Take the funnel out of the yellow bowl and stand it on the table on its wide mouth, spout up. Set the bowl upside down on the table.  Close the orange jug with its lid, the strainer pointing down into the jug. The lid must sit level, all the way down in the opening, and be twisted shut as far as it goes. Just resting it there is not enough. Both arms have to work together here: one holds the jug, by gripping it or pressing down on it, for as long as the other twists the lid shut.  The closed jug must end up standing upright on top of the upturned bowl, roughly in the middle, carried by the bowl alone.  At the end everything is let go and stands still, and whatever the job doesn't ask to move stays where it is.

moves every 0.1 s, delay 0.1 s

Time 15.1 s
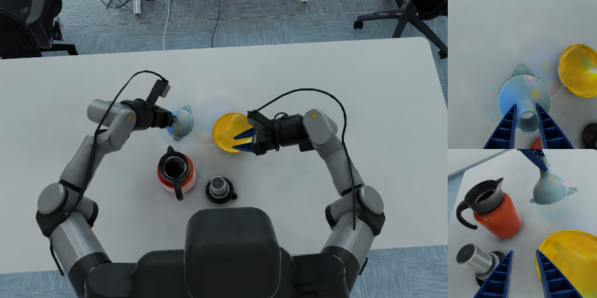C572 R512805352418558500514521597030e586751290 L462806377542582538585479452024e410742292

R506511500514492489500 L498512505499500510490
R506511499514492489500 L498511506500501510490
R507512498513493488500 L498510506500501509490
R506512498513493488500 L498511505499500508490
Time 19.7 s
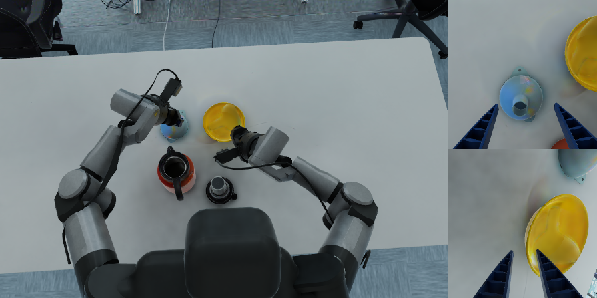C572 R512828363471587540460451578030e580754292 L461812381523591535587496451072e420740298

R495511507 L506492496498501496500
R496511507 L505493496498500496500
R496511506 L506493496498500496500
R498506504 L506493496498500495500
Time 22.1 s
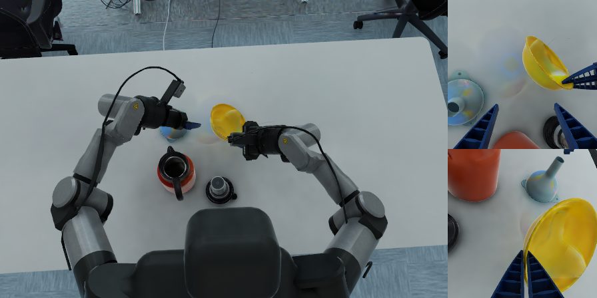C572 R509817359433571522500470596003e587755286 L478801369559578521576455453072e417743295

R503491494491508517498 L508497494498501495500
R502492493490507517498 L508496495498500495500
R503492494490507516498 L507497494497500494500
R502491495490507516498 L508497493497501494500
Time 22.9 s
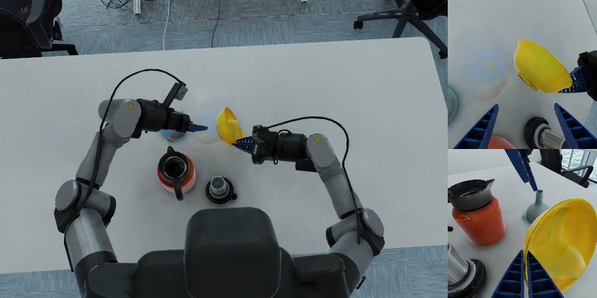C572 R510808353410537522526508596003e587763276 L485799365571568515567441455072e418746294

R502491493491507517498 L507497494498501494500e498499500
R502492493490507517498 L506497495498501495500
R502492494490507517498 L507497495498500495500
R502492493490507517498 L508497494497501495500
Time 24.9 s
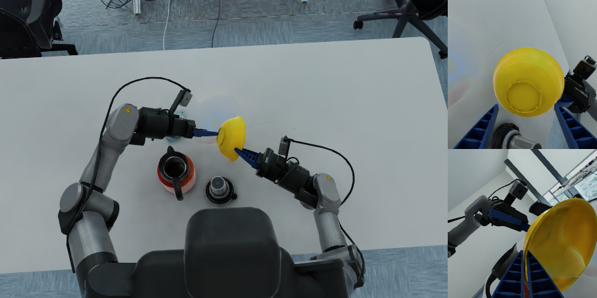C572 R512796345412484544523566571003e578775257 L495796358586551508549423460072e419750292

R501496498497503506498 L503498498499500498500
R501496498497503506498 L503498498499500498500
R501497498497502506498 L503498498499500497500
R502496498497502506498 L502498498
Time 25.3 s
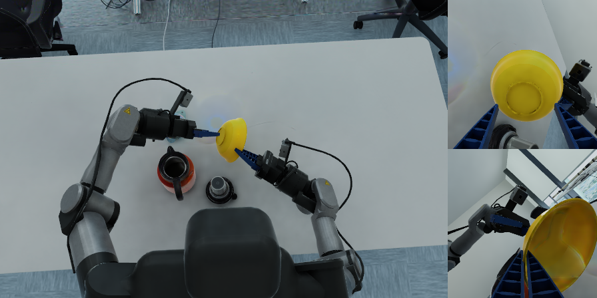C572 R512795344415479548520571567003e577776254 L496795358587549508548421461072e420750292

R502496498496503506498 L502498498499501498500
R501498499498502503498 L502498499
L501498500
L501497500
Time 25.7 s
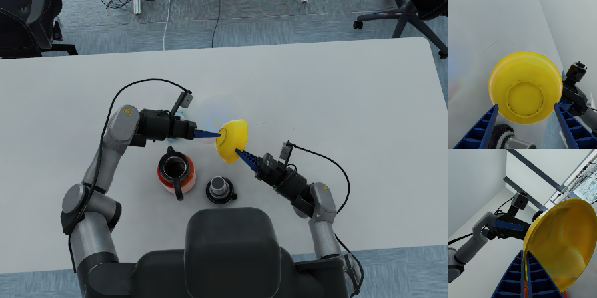C572 R512794344417476551518575564003e575777252 L496795357588547507546420461072e421751292

L501498500
L500498500
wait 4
L502502500
L504503499501502500500
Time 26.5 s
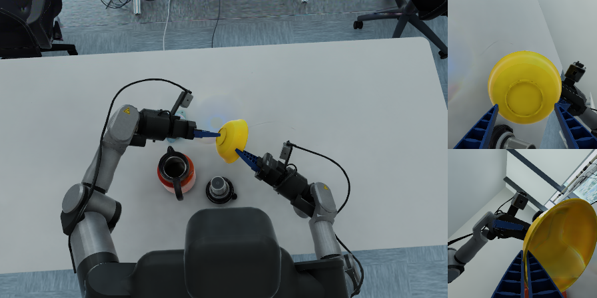C572 R512794344417476551518575564003e575777252 L497795357588547507545420461072e421751292

L505505499501503500500
L504504500
L504503500
L504503499
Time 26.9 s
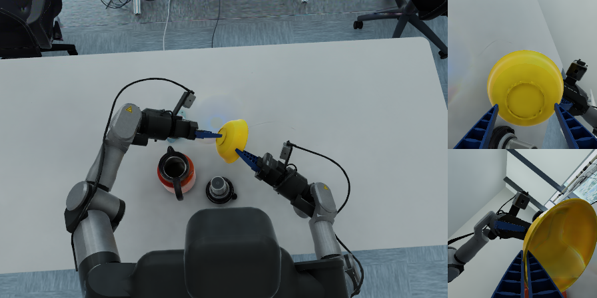C572 R512794344417476551518575564003e575777252 L498796357588546505544420459072e423750293

L505503499500501500500
L504504500
L504503500
L502502499
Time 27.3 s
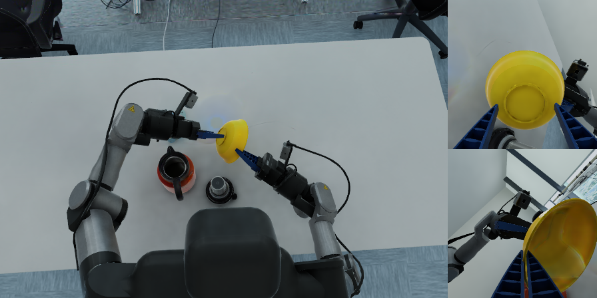C572 R512794344417476551518575564003e575777252 L499797357589546504544420458072e425750294

L503502499
L503503500e502496503
L504504500e502496504
L502504500
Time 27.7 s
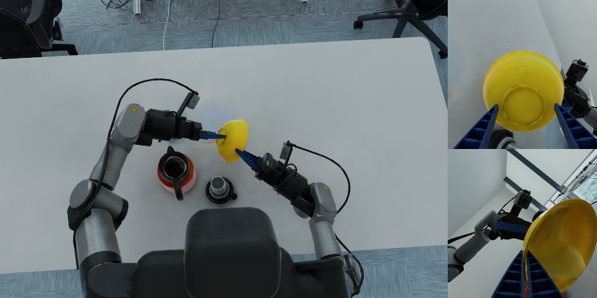C572 R512794344417476551518575564003e575777252 L501798357589546504543420458072e425750294

L502503500
L502502500
L503503500
L504503500
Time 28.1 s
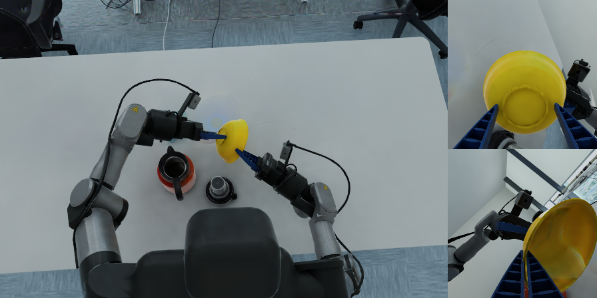C572 R512794344417476551518575564003e575777252 L502798357589546504544420458072e425750295

L503502500
L501502500
hold
L500502501500500500468
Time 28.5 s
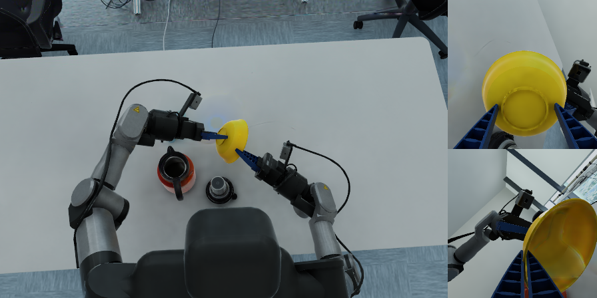C572 R512794344417476551518575564003e575777252 L502798357589546504543420458072e426750295

L501501501500500500468
L501500500499500500481
L501500500499500500482
L501500500500500500482
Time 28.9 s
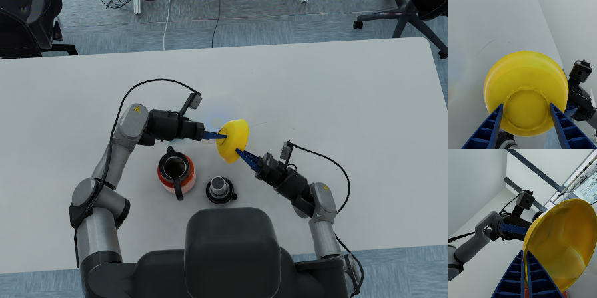C572 R512793344417476551518575564003e575777252 L502799357589546504544420459059e426750295

L501500500500500500482
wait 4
R500500499500500500528
R500500499500500500528
R500500500500500500520
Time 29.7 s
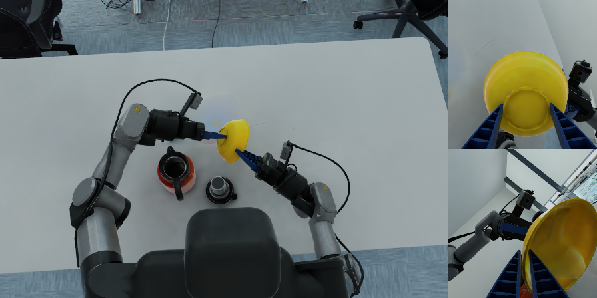C572 R512793344417476551518575564019e575777252 L503799357589546504544420459059e427750295

hold
hold
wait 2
R505502497 L495499503
R510503494 L491498505
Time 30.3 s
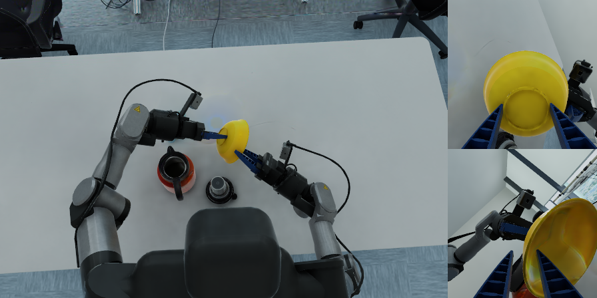C572 R512793343417476550517574564030e576777251 L502799357588547504544420459059e426749296

R513504493 L491501506502501507490
R513504493 L492505505504502514490
R513504493 L495508503505502517490
R513504493 L497510501505502518490
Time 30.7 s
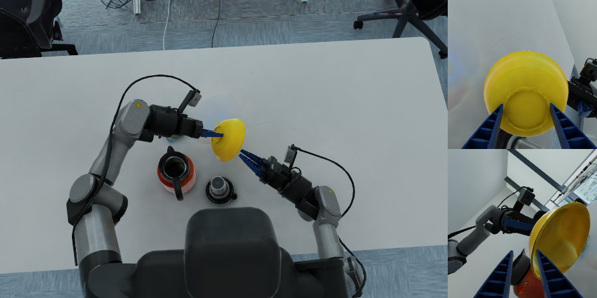C572 R516795341417476550517575564030e577777250 L499800359582558504553428456059e425746297

R508506492503498496540 L498511499506503518490
R504508491506496493540 L498509500506504518490
R499508492508494490536 L497511500505503518490
R495507492509493489517 L498510501505503518490
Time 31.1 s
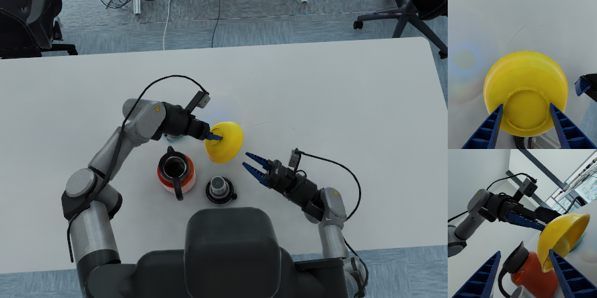C572 R518798337413480545520568571074e580776251 L497806359561579506570449450059e425741299

R494507492509492488506 L497512500505503518490
R494507492509492488500 L499512500505503517490
R494506492510492489500 L499512499505503516490
R493506492510492489500 L499512499505503515490
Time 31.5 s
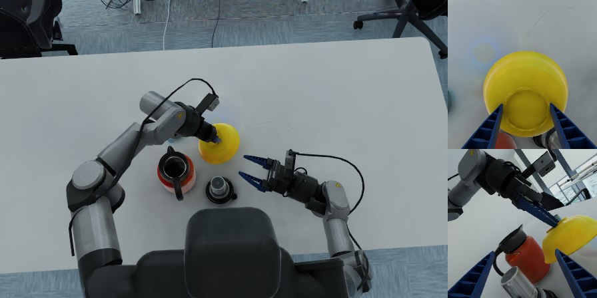C572 R516801333406489532522553582080e583774254 L495811359540591510579472446059e430736302

R494507492510493488500 L499512499504503515490
R494506492510493488500 L499512500504503514490
R494506492510492488500e513491507 L499512501503502512490
R494506493509492489500e513491507 L498513500502501510490
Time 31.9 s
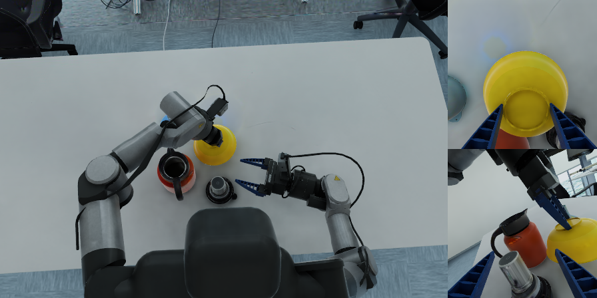C572 R513805329402502522521537590080e586772256 L494816360522597514581490443059e436735304

R496503495505495493500 L500508500502501506490
R496503496505496494500 L500507500501501504490
R496505495507495492500 L499508500501501504490
R496504495507495493500 L499509499501501504490
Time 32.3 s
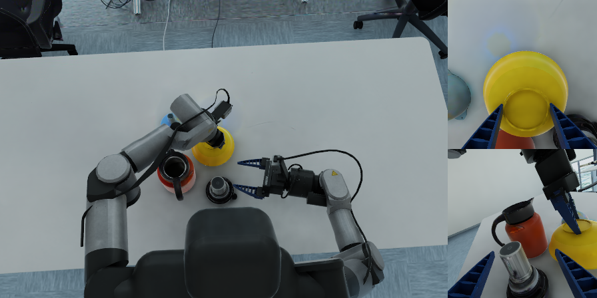C572 R512807326402511515517527595080e589770258 L494819360515598515581497442059e441735305

R496502496506496494500 L500508500
R496503496506496493500 L500507500
R497503495505496493500 L500507500
R498503496504496495500 L500508500
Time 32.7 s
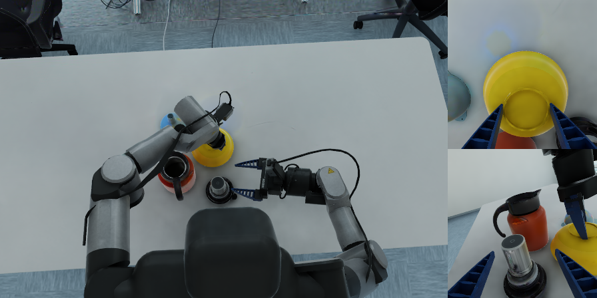C572 R510809325402518511514519597080e590769258 L494821360513598516581499441059e443736305

R498503496504497496500 L500507499
R497502497504497495500 L500506499
R498502497504497496500 L500506499
R498502497503497496500 L500506499
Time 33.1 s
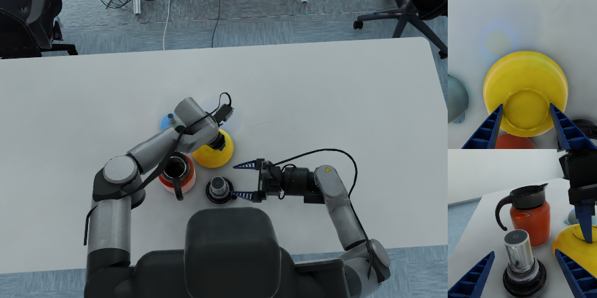C572 R509810323403524507510512599080e592768259 L494824360513598516581499441059e444737304

R498501498503497496500 L500506499
R498500499504498497500 L500506500
R499501499502499498500 L500505500
R499501498502498498500 L499504499
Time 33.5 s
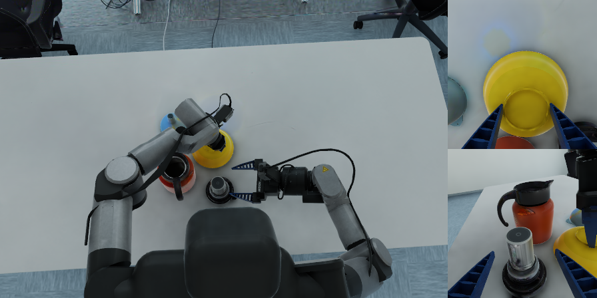C572 R509811322404528506508507599080e592767259 L494825360513598516581499441059e444737304

R499502497503498497500 L500505499
R498501498503498496500 L500505499
R498502498503498496500 L500505499
R499502497503497496500 L500506499
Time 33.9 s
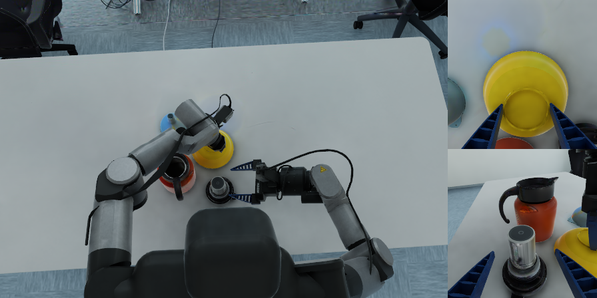C572 R508812321405532504506504600080e593767259 L494826360513598516581499441059e445738304

R499501498503497497500 L500506499
R498501499503498497500 L500505499
L499504500
L500503500
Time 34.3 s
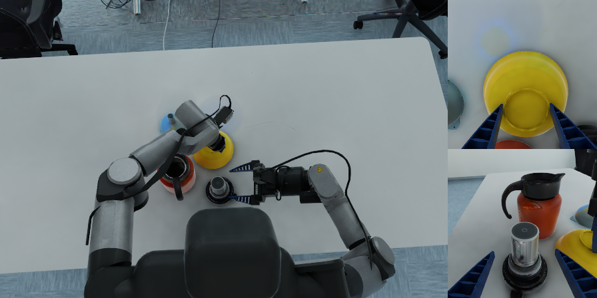C572 R508813320407535503503500600080e594766260 L494828360513598516581499441059e445739304

L500502499
hold
hold
hold
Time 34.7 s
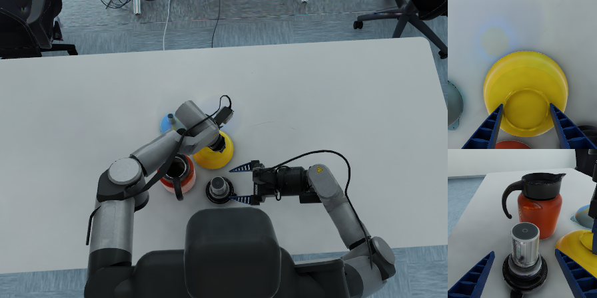C572 R508813320407536503503499600080e594766260 L494828360513598516581499441059e446739303

hold
hold
hold
R496501501499500500490 L500500500500500501540
R491503501499501500491 L500500500500500501540
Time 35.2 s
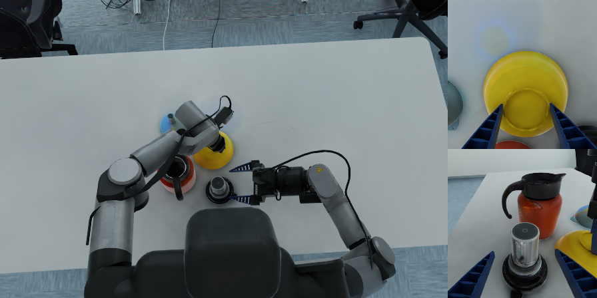C572 R507813320407536503503500600078e594766260 L494828359512598516581499441063e445739303

R488504501499501500495 L500494500500500500534
R487504500 L499489501500500500514
R487504501 L500486501
R488504501 L502486500
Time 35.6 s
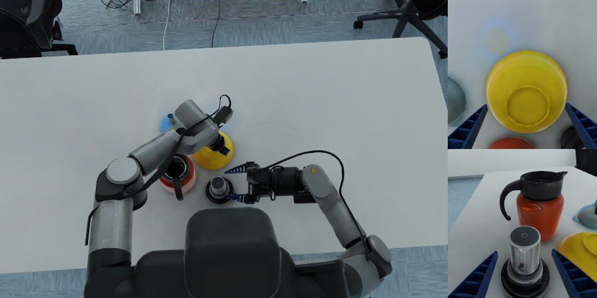C572 R503815321407536503504501600071e592767261 L494826359512598516581500441100e444738304

R488504501 L501486500
R488505501 L501485499501501499500
R488505500 L501485499
R488505500 L500486499
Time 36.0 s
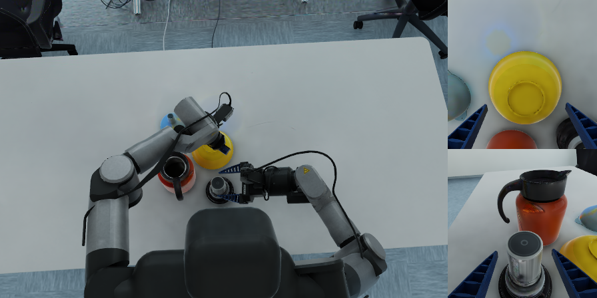C572 R498817321407536503504501600071e589769262 L494820359513598516580499441100e441735305

R493502500 L500486499501501499500
R497501500 L500485498501502499500
R500500501499501500460 L500486498
R500500501499501500460 L501486499501501499500
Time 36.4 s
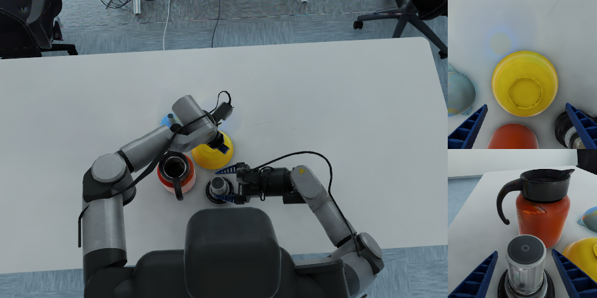C572 R496817321407536503504501600058e588769262 L493815358514598517579499439100e437733305

R500500500500500500463 L501486499502502499500
R500501499500500500475 L500485498
R500495499500500500475 L500485498501501499500e493487502
R500490500500500500475 L500486499501502499500e492486502
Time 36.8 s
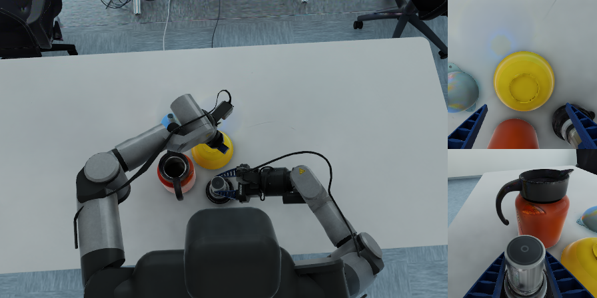C572 R496817321407536503504501600046e588769262 L494810357515597518578499438100e434730305

R500486501498501501490 L498487499
R500486502496502501490 L500486498501502499500
R501488504490503503490 L500486498
R501491506484505505490 L500486499501501499500
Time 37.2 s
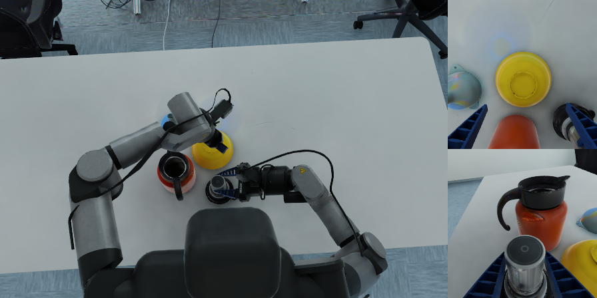C572 R496812321407536503506507600046e589768262 L493805357517597519577499436100e431726306

R502494509482506505490 L501486499
R501495508483506505490 L500485498501501499500
R501495508483506505490 L500485498502502499500
R500496507482506505490 L500486498e494486501
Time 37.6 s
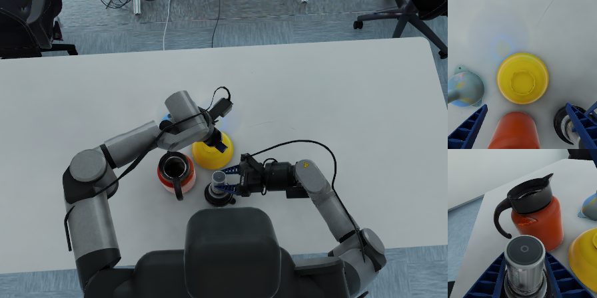C572 R497811323405531502513533594046e589768265 L493799356518596521576499435100e429723306

R500496508482506505490 L500486498501502500500e496485501
R500496507482506505490 L500486499
R500497507482506505490 L500486499501502499500
R500497507482505505490 L500486498
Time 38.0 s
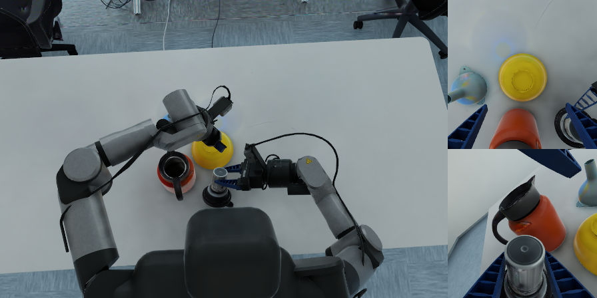C572 R497809327403525504518560577046e587767267 L493793355520596521574500433100e426719306

R500497507482505505490 L500485499501501499500
R500496507483506505490 L500486498501501499500
R500496506482506505490 L500486498502502499500
R501497507482506505490 L500486498e496485499
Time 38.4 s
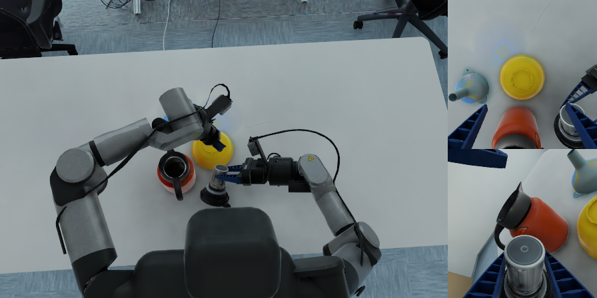C572 R498809329402521505520578560046e586768269 L493789354521595523573500432100e424716305

R501497507482506505490 L500485498e497484499
R500497506482506506490 L499485500501501500500
R500497507482506506490 L500487498501502499500
R500497507482505505490 L500486498502502499500
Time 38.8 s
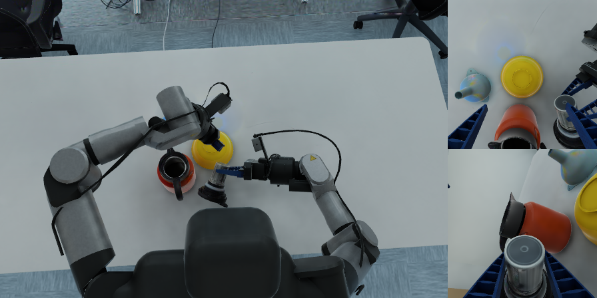C572 R498808332402516509518593531046e585768270 L492783354523595524572500430100e422712304

R500496507482505505490 L500486497502503499500
R500496507482506505490 L500486496502503498500
R500497507483506505490 L498488494503504497500e487489495
R501497506483506505490 L498489492504506497500e484490493
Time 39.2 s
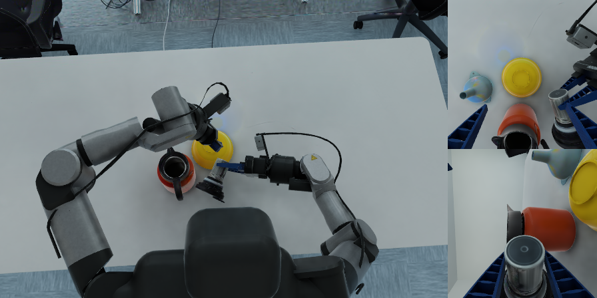C572 R498807334402513513514599508046e584768271 L492778352526593525569501428100e419710303

R501498506482506505490 L496494490505507497500
R502498505482506505490 L497497489506508496500
R502498505482506505490 L496502488505508496500
R502498505482506505490 L497503488505508495500
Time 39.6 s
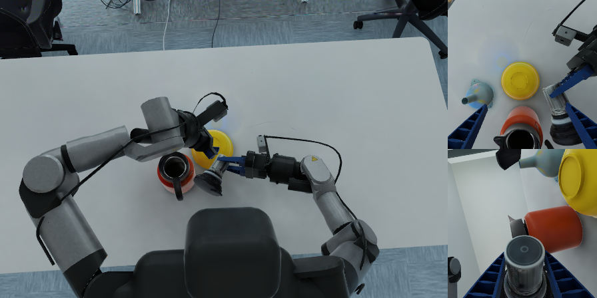C572 R499806337402511519507598480046e585768270 L491776348533590529561503421100e411708299

R501498505482505505490 L496505488505508495500
R501498505483505504490e499502496 L496506489505507496500
R501498504489503503490e499503496 L497504493503504498500
R500496504491504504490 L498504494502504498500
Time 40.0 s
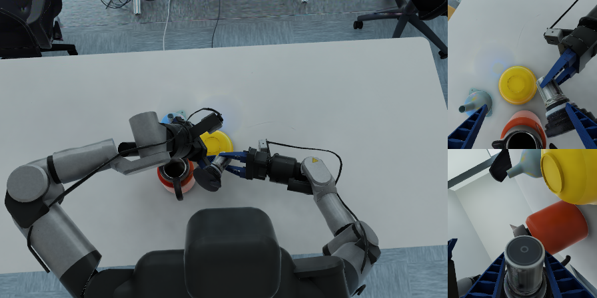C572 R499805339403511523500590456046e586768269 L490778343542585532553506415100e403710294

R501498504488504504490 L499504493503505497500
R501498503489503503490 L497505493503504498500
R501498504490503503490 L498504493503504498500
R500497503490503503490 L498504494503504498500
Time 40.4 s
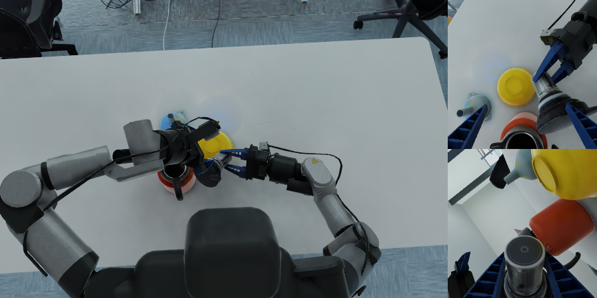C572 R500805341404511526494581442046e586768269 L489779341547582533548508412100e399711291

R500498503490503503490 L498504494502504498500
R500498503492503502490 L498504495502504498500
R500498502493503502490 L498504495502503499500
R501498501493502502490 L498504495502502499500
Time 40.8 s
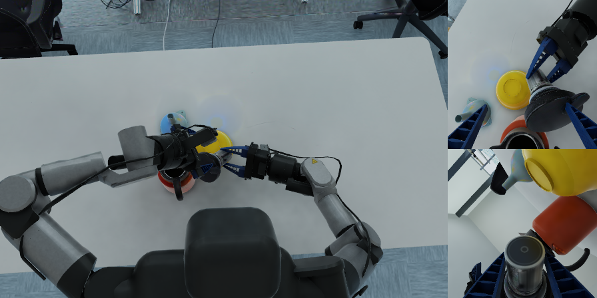C572 R500805343405512529489573433046e587767268 L489780339551580533543510410100e396712288

R501499501493502502490 L499503495502502499500
R501498502494502502490 L498503496501503499500
R500498502495502502490 L499502497501503499500
R500499502495502502490 L498503497501501499500
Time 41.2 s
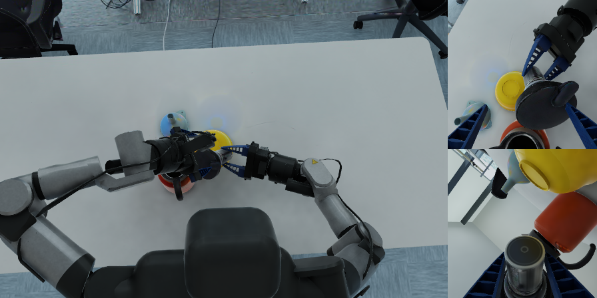C572 R500805343406513530486567427046e588767268 L488781337553578534540512409100e394713287

R500498501496501501490 L499502498
R500498500496501501490 L499503497500502499500
R500498501496501502490 L499502497501502499500
R500498502495501502490 L498503497501501499500
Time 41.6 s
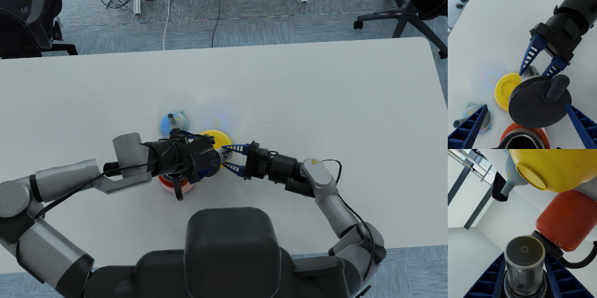C572 R500804344406514531484562424046e589766268 L488781336555577533538513408100e393713285

R500499502494502502490 L499502496501502499500
R500498503495502502490 L499503497501503499500
R500497501495501502490 L499503497501502499500e496506495
R501498502495502501490 L498503496501502499500
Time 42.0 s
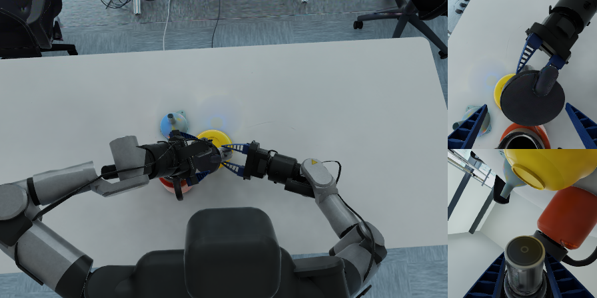C572 R501805344406515532480555419046e589766268 L488782335557575533536514408100e392714284

R500497502 L499501498
R499498500
hold
hold
